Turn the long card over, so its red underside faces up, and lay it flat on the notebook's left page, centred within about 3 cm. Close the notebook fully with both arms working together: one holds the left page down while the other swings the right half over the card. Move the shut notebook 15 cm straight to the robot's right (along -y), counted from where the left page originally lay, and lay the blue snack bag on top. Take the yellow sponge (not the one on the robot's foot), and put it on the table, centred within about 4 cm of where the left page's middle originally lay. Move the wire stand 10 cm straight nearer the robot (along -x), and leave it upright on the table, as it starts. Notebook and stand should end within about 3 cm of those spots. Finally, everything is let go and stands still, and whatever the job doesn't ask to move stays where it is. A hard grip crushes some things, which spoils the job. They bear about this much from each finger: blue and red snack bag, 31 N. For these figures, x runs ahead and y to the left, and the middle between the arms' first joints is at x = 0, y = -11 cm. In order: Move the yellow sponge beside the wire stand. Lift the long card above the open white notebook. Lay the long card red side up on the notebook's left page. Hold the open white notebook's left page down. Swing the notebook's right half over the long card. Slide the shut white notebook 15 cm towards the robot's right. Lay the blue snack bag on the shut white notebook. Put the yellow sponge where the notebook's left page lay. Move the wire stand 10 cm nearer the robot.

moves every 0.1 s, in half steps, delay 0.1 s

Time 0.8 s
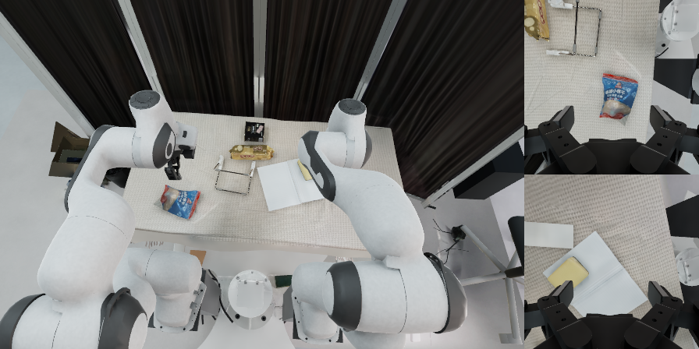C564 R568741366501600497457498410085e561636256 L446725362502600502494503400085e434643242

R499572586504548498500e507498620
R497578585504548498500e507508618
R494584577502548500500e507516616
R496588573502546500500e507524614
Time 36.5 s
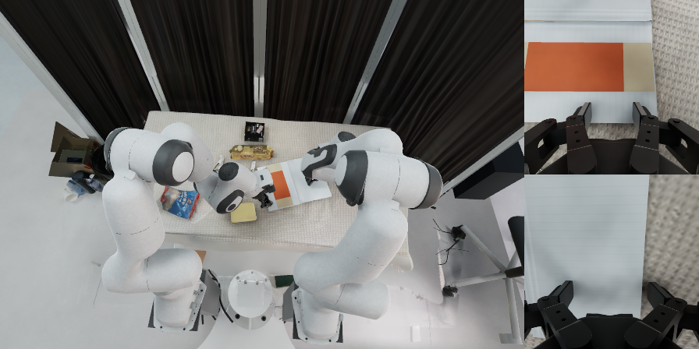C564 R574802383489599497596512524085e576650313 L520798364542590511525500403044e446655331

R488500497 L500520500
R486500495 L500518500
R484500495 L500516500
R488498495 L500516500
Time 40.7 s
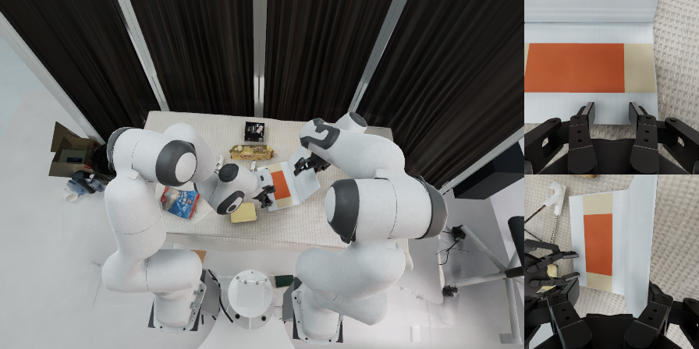C564 R551771377463592490589539523067e566639292 L521798364542590512525501403040e447655331

R461508489503502488482 L498508498
R459510489505502484491 L498506498
R455516489505500482500 L498506498
R453518488504500480500 L498504498
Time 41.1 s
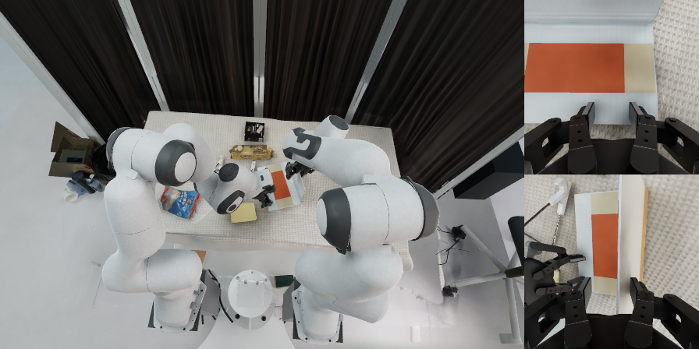C564 R541773375473596493593528524045e561638289 L521798364542590511525501403040e445655330

R465520491505500482500 L487478493498504500500
R471522494505500482500 L477454488
R473524494505500482500 L451448484500506500500
R472526496506500477500 L436460481500510500500
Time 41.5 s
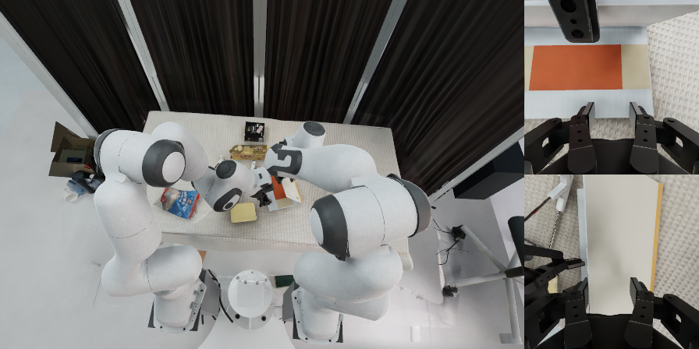C564 R534776373484599495596517525045e558638288 L518793364542590510523500403040e439652328

R469530494508502473500 L436472479496512498500
R469532494508502471500 L435470487498512496500
R472538496508500471500 L439468487498512496500
R476540500508500471500 L440468481498512496500
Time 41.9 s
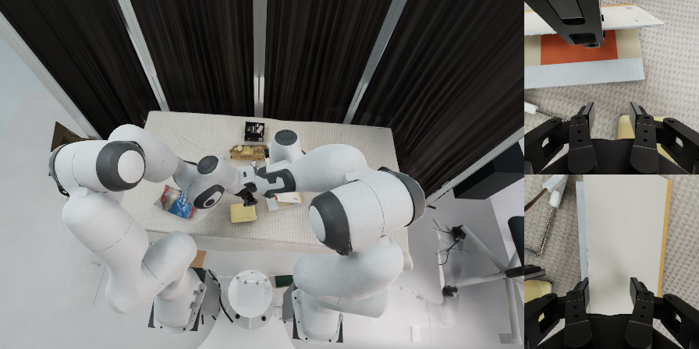C564 R527783371505600501597495525045e558640294 L502786360543590505515499401040e415650318

R478542500508500471500 L439466487496510498500
R478542500508500471500 L439466491496508496500
R480540502506500479500 L440464497492506495500
R484540503505502486500 L440464501491502493500e383556419
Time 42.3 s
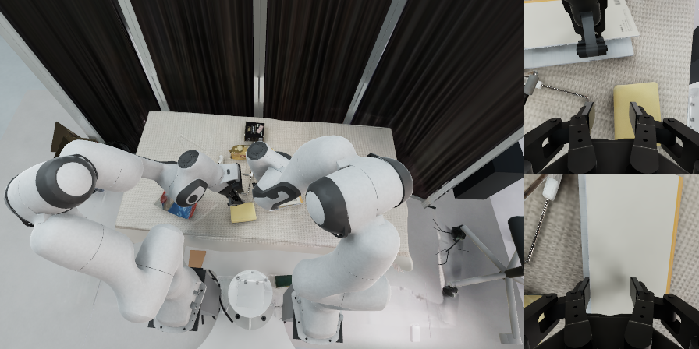C564 R523790370522597505594478524045e557643303 L491781358544590500510495401040e395654308

R496524506502502494500 L464476503494502496500
R496516504 L470480506496500496500
R494510502 L475480510492498497500
R492514499 L465474515492496495500
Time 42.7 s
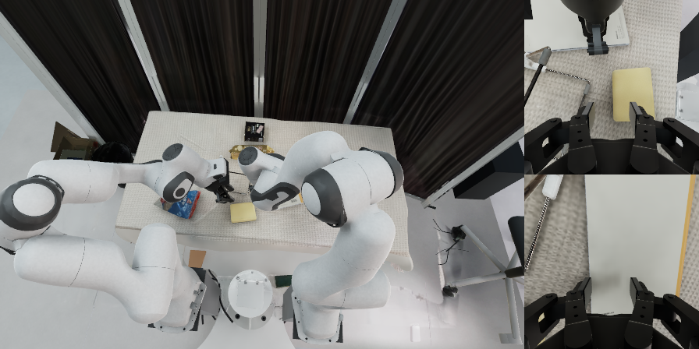C564 R522795370526596506593473523045e556646308 L483776359547588495510489401040e380662297

R494512500 L472484506496500496500
R496508502 L486488501498500496500
R496504502 L490488505496498498500
R492506501 L481486510496496496500
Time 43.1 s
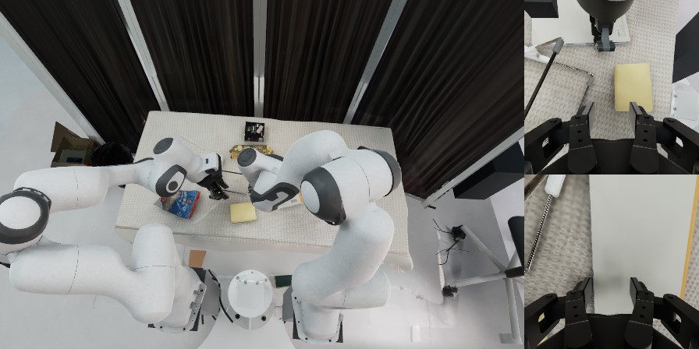C564 R521796369526596506593473523045e556647310 L478774360549587492512485402040e375666291

R492506503 L483488507
R494506502500500502500 L488488505498500496500
R498506502 L490490505496500498500e485516489
R496506500 L489488507496498498500
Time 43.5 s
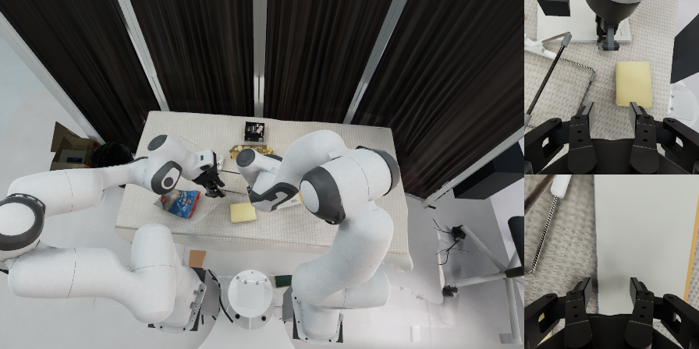C564 R520796369526596506594474523045e555647310 L475772362550586491513482403040e373668288

R496506498 L486490505
R496504500 L492494503
L498494502
L502496500
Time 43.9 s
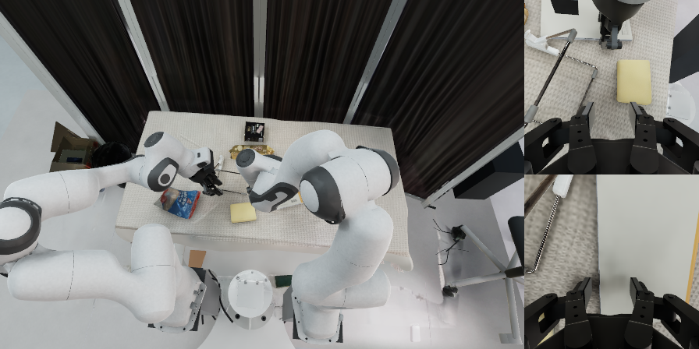C564 R519797369525597506594474523045e555647310 L473771362551586490514480403040e372669287

hold
hold
hold
hold
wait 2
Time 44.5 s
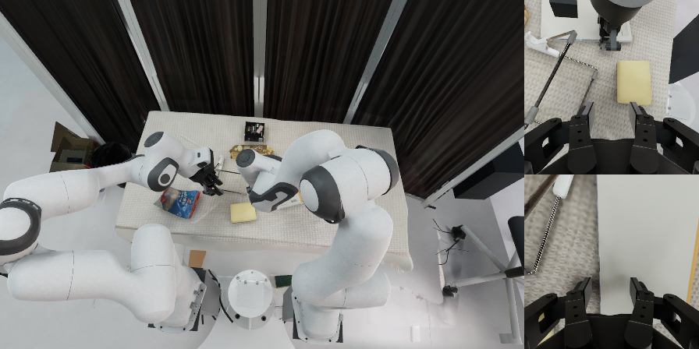C564 R519797369525597506594474523045e555648311 L473771362551585490514480403040e371670287

hold
hold
R504500520499498510540 L475488508492496495490
R507500538499498518540 L449478514485490491490
R516508549500498526537 L427474518481488489493
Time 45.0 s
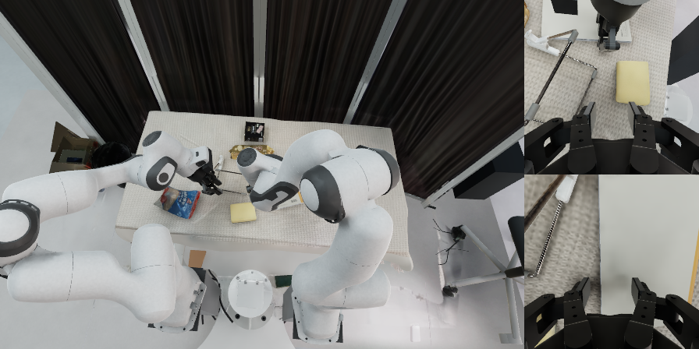C564 R519797372521597506595478524052e557648312 L470769363553584488516476404034e370671285

R517516543500498528528 L431478509481488491500
R507524538500498526519 L438484503481488491500
R509526541500498522511 L436486505481486489500
R506516526499498510500 L432492497481484489500
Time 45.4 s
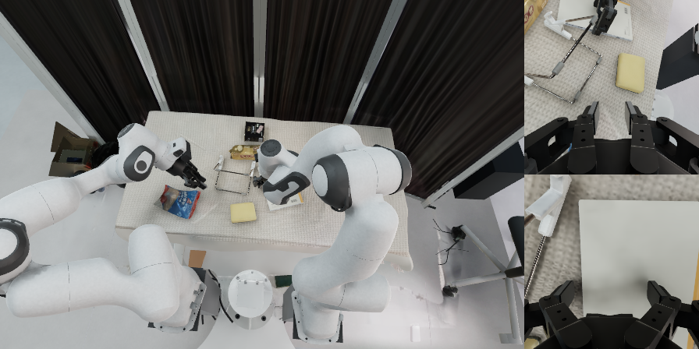C564 R522801382501600507597497525085e564651317 L454765365561577482524461411030e367677274

R509506511 L431496493481484487500
R530496498 L433498491481484489500
R552496496 L433502491481484489500e506496475
R570498493 L433504487481484489500e508492477
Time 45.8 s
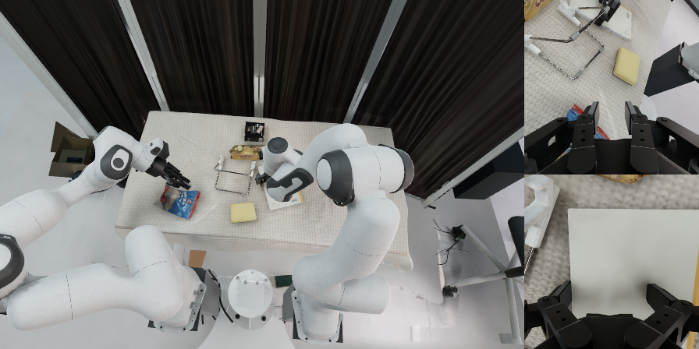C564 R528802384500600507597498525085e568653319 L439764363570569481531447422030e366679267

R563500491 L433506485481482489500
R559500489 L433508485481482489500
R560498491 L433510485481482489500
R562498491 L435510487481482487500
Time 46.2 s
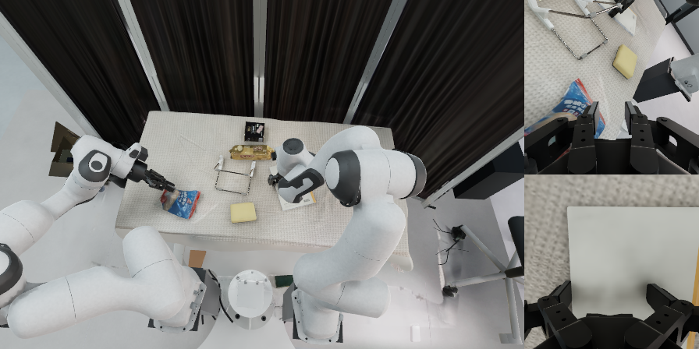C564 R538802383500600507597498525084e572652316 L427766360577562482536435433030e367679262

R562498491 L435510489481482487500
R562498491 L435518487479484488500e498500506
R562498493 L435522489479484490500e497498512
R562500491 L437528493479484490500
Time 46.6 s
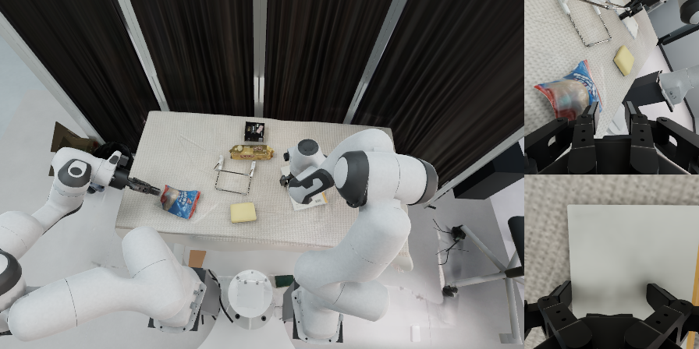C564 R551802382500600507597498525085e576651314 L413768357584552484537423448030e366682260

R560500491 L441532493481484487500
R536498493 L451540494481488487500
R512498495 L464542501485492489500
R496498496 L474534506487494493500
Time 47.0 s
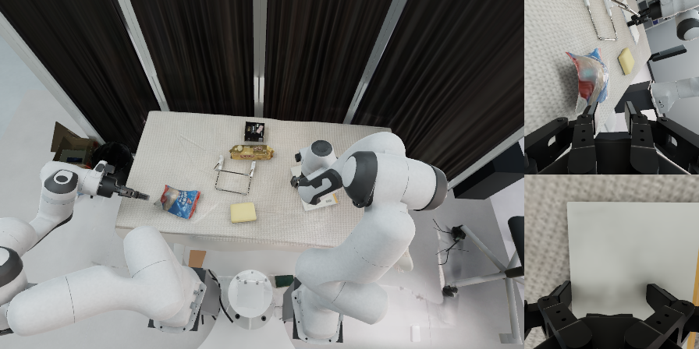C564 R560802381500600507597498525085e580650312 L402775355590542487535414462030e364685262

R496498496 L484518505492496497500e496502522
L484514499494496498500e497498516
L486516499494498498500
L484520501494498496500
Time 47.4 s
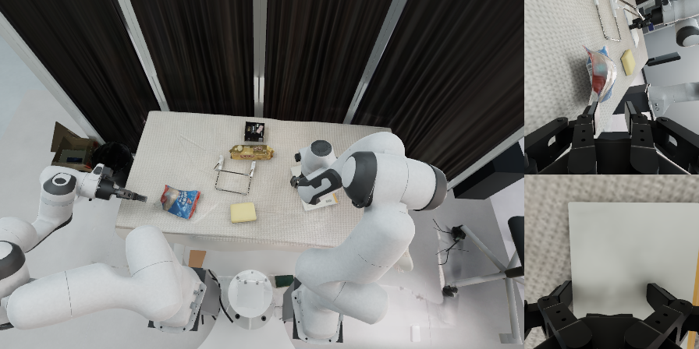C564 R560802381500600507597498525084e580650312 L399779355591539488533411468030e362688265

L488518503496498496500
L488514503496498498500
L490512501496498498500
L490514501496498498500
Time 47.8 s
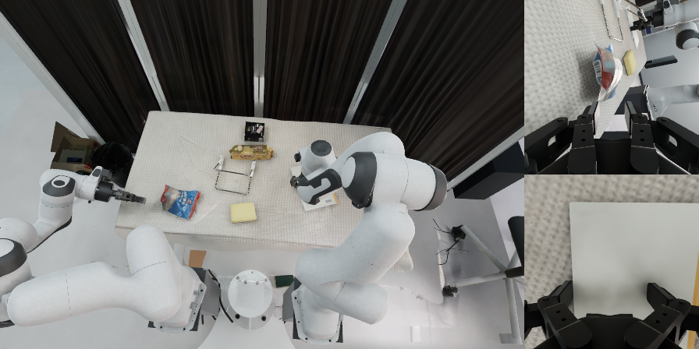C564 R560802381500600507597498526084e579650312 L397782355593536488532410471030e361691267

L490516503496496496500
L492510503
L496502502
hold
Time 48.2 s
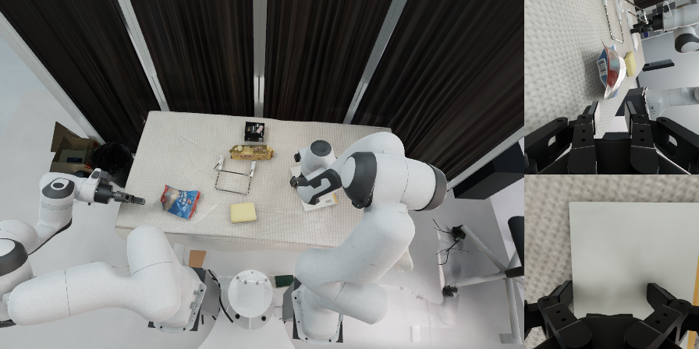C564 R560802381500600507597498526085e579650312 L396784355594534490530408473030e360693267

hold
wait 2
R498472500 L516516499
R492446501 L534532497498498502500
R514428501498500502500 L540532497
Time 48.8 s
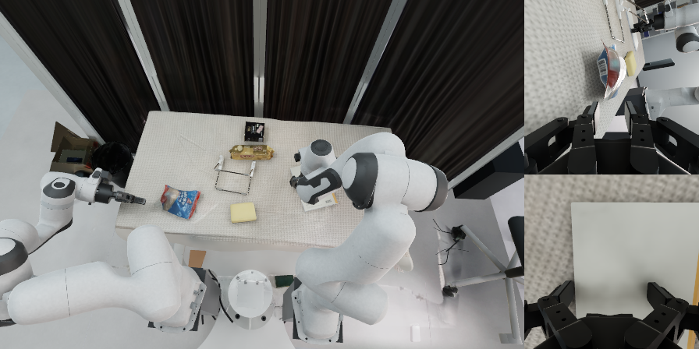C564 R559798380499600506597499525084e579648308 L399787355593534489531408474030e360693268

R536432501496500504500 L528518498
R548446502497500508500 L516508497
R544446503499498508500 L518508497
R540442499498498506500 L522510496
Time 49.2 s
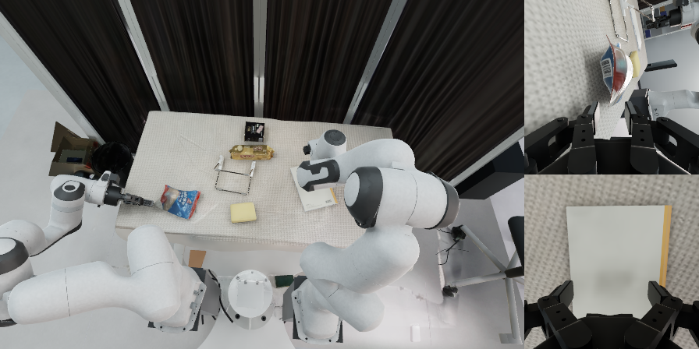C564 R566787380496600504597503525084e577642298 L403789354593534490531408475030e360693268

R542442499498500504500 L520510498
R544442503496500504500 L518510499
R542442505496498506500 L520510498
R544442505496498506500 L520510498e500496504
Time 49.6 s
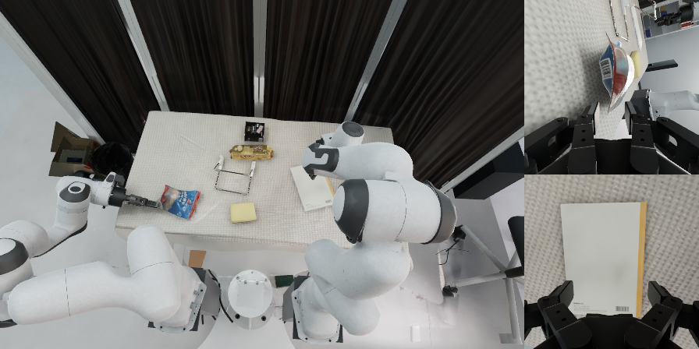C564 R574777379492600501597508525084e569638290 L407791354593535490531408475030e360693267

R544442503498498506500 L510506501e500494506
R544442501498500504500
R546442502498500504500
R546442502496498506500
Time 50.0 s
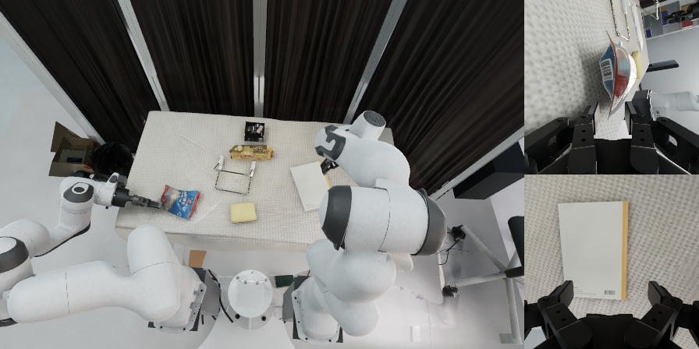C564 R585764378487599498596513525084e563637285 L409792354593535490531408475030e360693268

R544444503496498506500
R544444503498500504500
R526462502
R518472503500500502500
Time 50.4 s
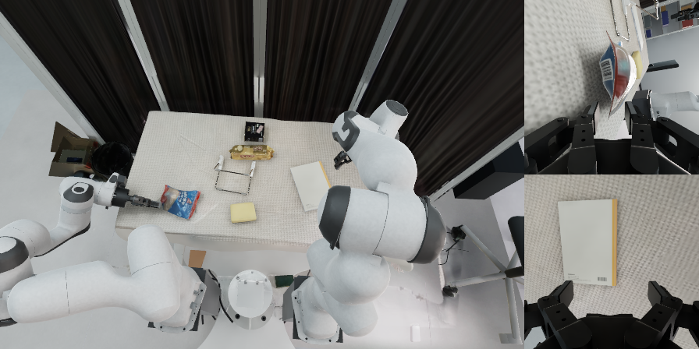C564 R592756378483598496595518525084e562636284 L409792354593535490531409475030e360693268

R522474500
R526468504498500502500
R520472504
R514478503
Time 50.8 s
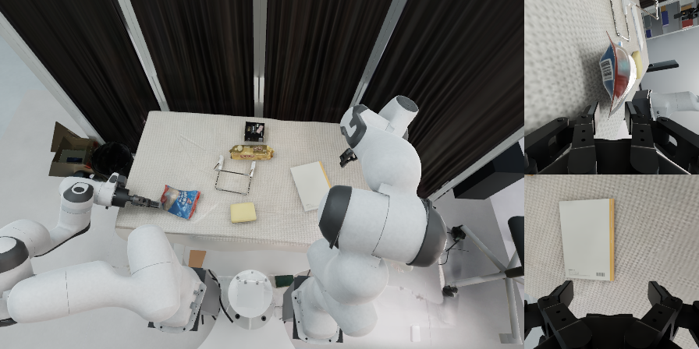C564 R595751378481598495595520524084e562636283 L409792354593535490531409475030e360693268

R516482503500498500500
R516482501
R514482503
R514484505
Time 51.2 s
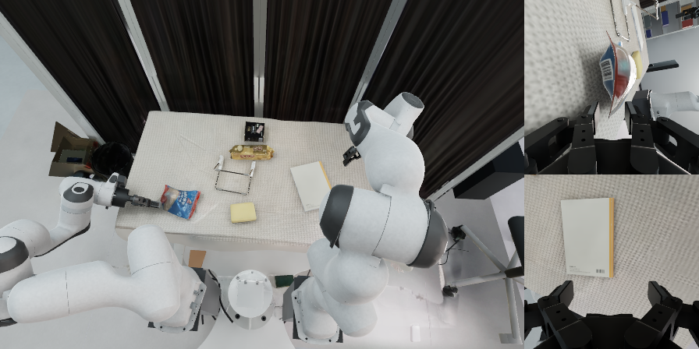C564 R597749378480598494594521525084e562636283 L409792354593535490531409475030e360693268

R514486503500500500500
R510488503
R506492504
R504494506
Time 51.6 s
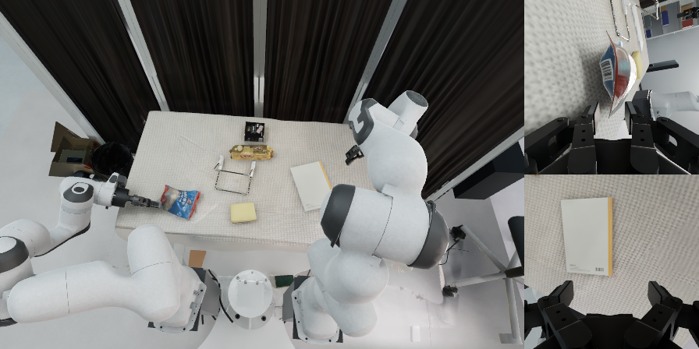C564 R599747377479598494594522525084e563636283 L409792354593535490531409475030e360693268

R504494506
R504496504
hold
hold
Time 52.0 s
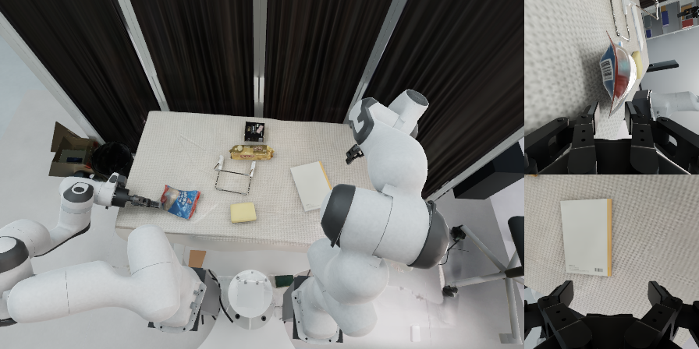C564 R599747378479598494594521525084e563636283 L409792354593535490531409475030e360693268

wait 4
L500500500500500500477
L500500500500500500477
L500500500500500500480
L500500500500500500489
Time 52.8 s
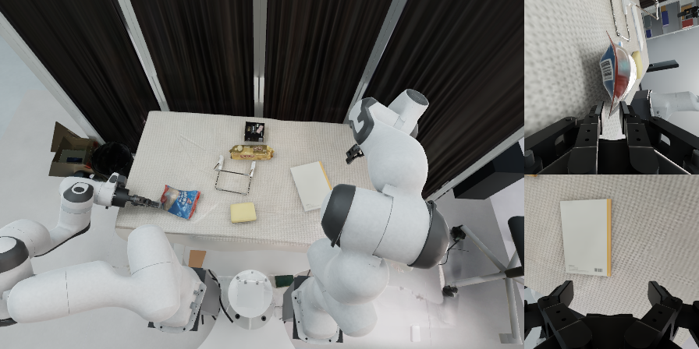C564 R599747378480598494594521525084e563636283 L409792354593535490531409475014e360693268

hold
hold
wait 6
L500482498
L500464498
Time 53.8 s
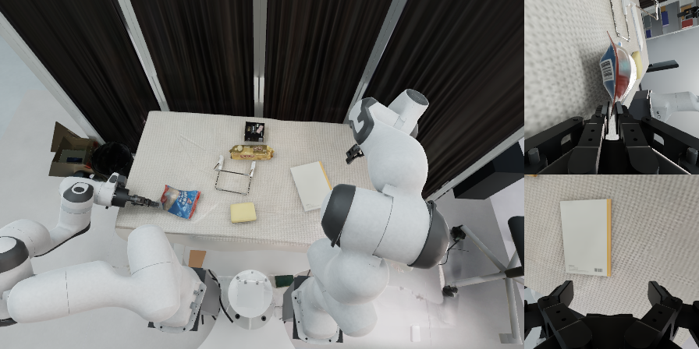C564 R599747378480598494594521525084e563636283 L409792354593535490531409474007e360692268

L502432498
L502416498
L502400498
L502392498e541422483
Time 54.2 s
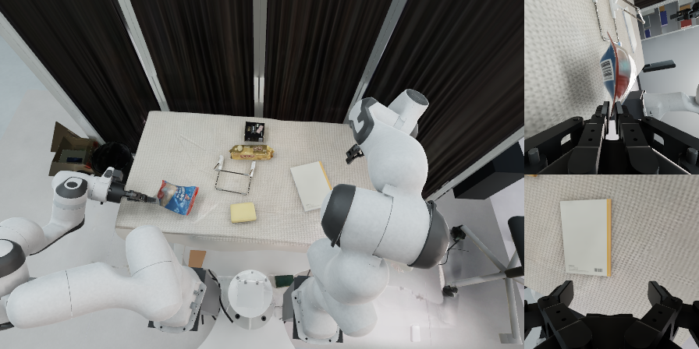C564 R599747378480598494594521525084e563636283 L409779354593535490532409474007e364685265

L504388496e549416486
L504390496
L504434498
L502478496
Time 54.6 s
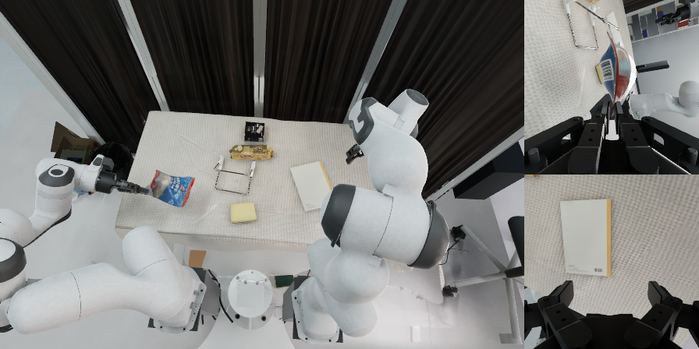C564 R599747378480598494594521525084e563636283 L409758354593536489532409474007e371671262

L506506498
L504502502
hold
hold
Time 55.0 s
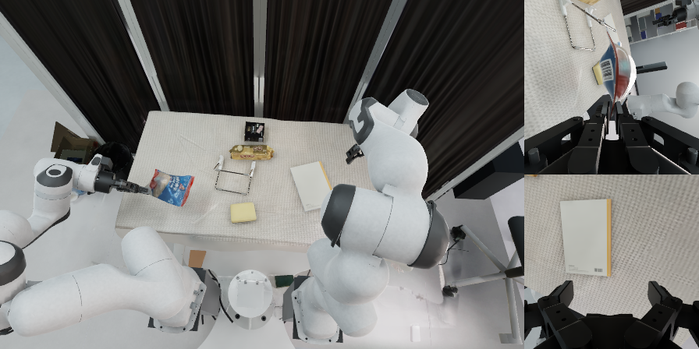C564 R599747378480598494594521525084e563636283 L409757354593535490532409474007e372671261

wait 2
L504498502e500498500
L513494509502500496500e500498506
L526490520504500494500e499496518
L539488533503500490500e498494532
L552488544503500490500e497490544
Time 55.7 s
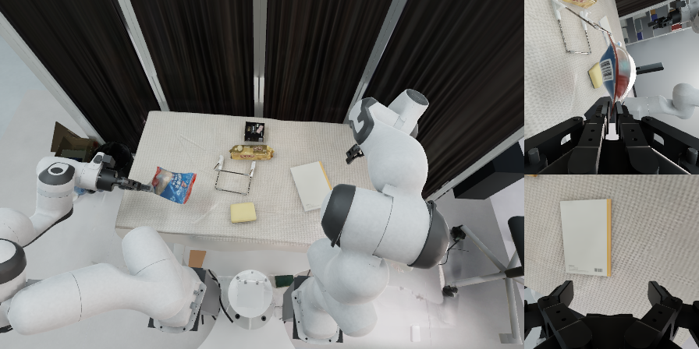C564 R599747378480598494594521525084e563636283 L412755356594532490528408473007e372671263

L560484551505500488500e500490552
L571482557505498486500e503488558
L579480560505498484500e507486566
L589480563505496484500e510484573
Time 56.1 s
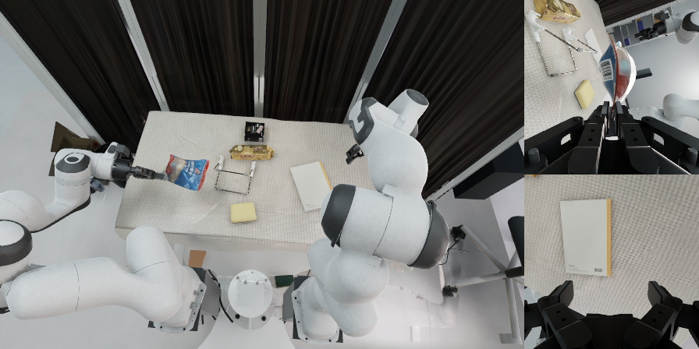C564 R599747378480598494594521525084e563636283 L428750368597521491518406470007e372668275

L597480567505496484500e516484577
L603482564503494484500e522482581
L609486564501494484500e527484584
L615488561499492486500e535482586
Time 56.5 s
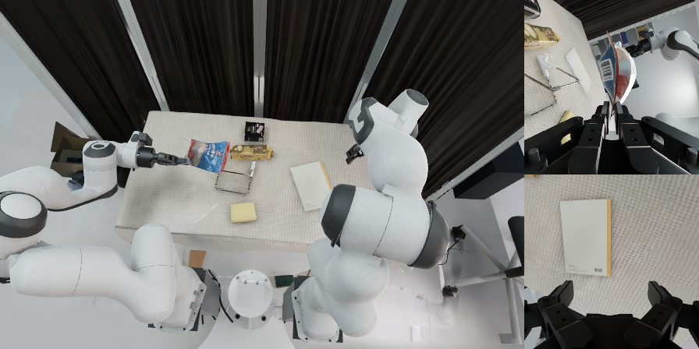C564 R599747378480598494594521525084e563636283 L447746380599511494508405469007e375666289

L619492557499490488500e543482585
L622498551497488490500e552480580
L624504545497488492500e558480580
L627510536496488494500e564482575
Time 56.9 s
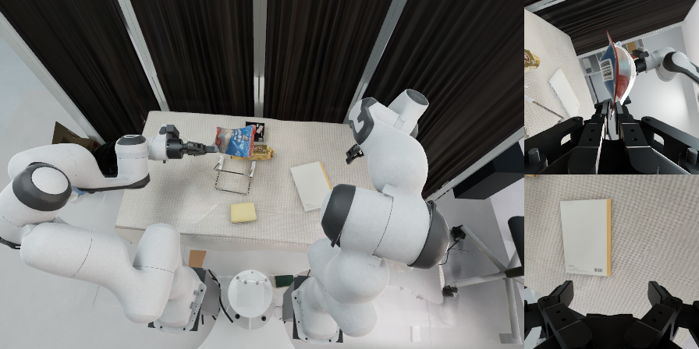C564 R599747378480598494594521525084e563636283 L472744391600502500502404471007e384662305

L627516528494488498500e572482569
L626522518494488502500e575482560
L621526511494486504500e580482552
L618528501494486506500e584482546
